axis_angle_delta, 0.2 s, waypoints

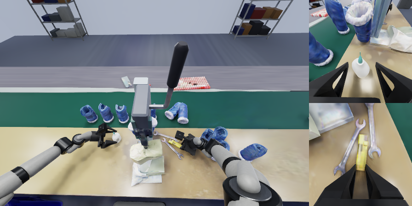R 450 -312 14, 18 43 -88, 93 -38 0, 24. L 485 98 58, 22 -84 -50, -97 -26 1, 71. Camera 172 -161 739, 65 3 -76, 2 -100 -2

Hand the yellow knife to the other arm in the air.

right position: -0.6 -0.2 3.6; rotation: 0.04 -0.46 0.89 0.5; gripper: 0.0
left position: -1.1 3.4 2.1; rotation: -0.64 -0.77 -0.06 0.8; gripper: 7.2
